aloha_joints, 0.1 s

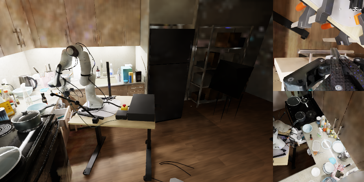R joints -5 1 6 -162 27 134 -52, 227 62 14, -45 30 -84, -39 78 49, 0. Camera -669 1399 792, 8 -92 -39, -100 -9 0
[-0.084, 0.025, 0.103, -2.833, 0.463, 2.332, -0.910, 0.00]

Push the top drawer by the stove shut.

[-0.187, 0.213, 0.066, -2.856, 0.812, 2.477, -1.209, 0.00]
